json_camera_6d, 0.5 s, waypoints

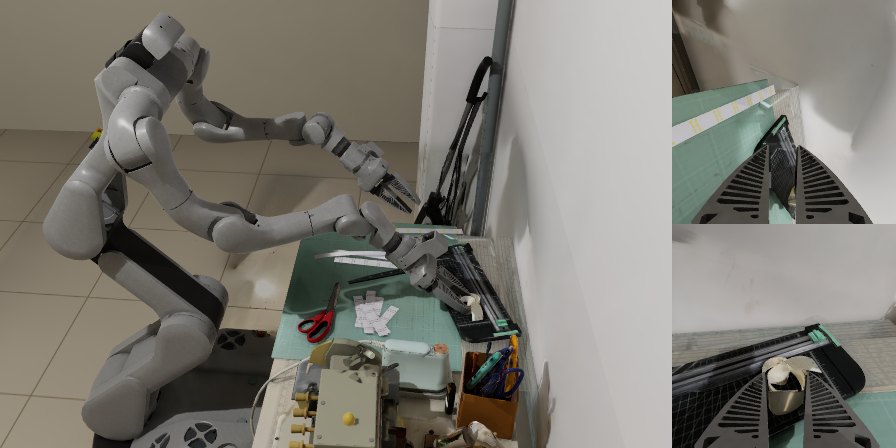R 323 194 1892, 75 61 26, -17 56 -81, 50. L 211 -53 2097, 77 63 7, 53 -57 -63, 33. Camera 1266, 0 -83 -56
{"right": {"position": [0.323, 0.194, 1.892], "rotation": [0.639, -0.566, -0.522, -0.169, 0.558, -0.812], "gripper": 0.050}, "left": {"position": [0.211, -0.053, 2.097], "rotation": [0.358, -0.527, 0.770, 0.525, -0.568, -0.633], "gripper": 0.033}}

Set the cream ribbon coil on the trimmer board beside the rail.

{"right": {"position": [0.324, 0.195, 1.892], "rotation": [0.639, -0.566, -0.521, -0.170, 0.557, -0.813], "gripper": 0.081}, "left": {"position": [0.211, -0.053, 2.097], "rotation": [0.358, -0.528, 0.770, 0.524, -0.569, -0.633], "gripper": 0.034}}
